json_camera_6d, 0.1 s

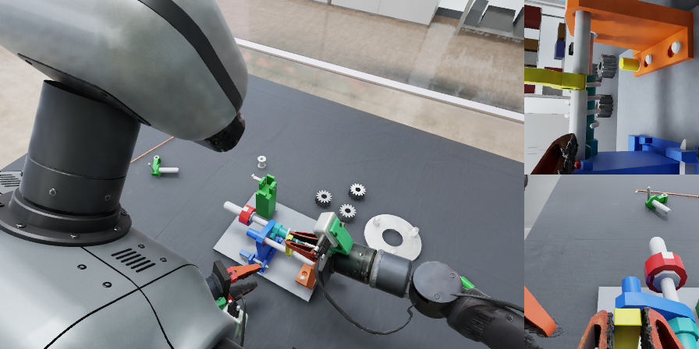R 62 124 572, -83 -20 52, 51 -65 57, 11. L -19 204 620, 85 -14 51, -17 85 50, 51. Camera 696, 0 -66 -76
{"right": {"position": [0.062, 0.124, 0.572], "rotation": [-0.223, -0.733, -0.643, 0.508, -0.650, 0.565], "gripper": 0.011}, "left": {"position": [-0.019, 0.204, 0.620], "rotation": [0.503, 0.511, -0.697, -0.167, 0.849, 0.502], "gripper": 0.051}}

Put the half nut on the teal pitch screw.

{"right": {"position": [0.061, 0.127, 0.574], "rotation": [-0.225, -0.732, -0.643, 0.506, -0.652, 0.565], "gripper": 0.000}, "left": {"position": [-0.019, 0.204, 0.620], "rotation": [0.503, 0.511, -0.697, -0.167, 0.849, 0.502], "gripper": 0.051}}
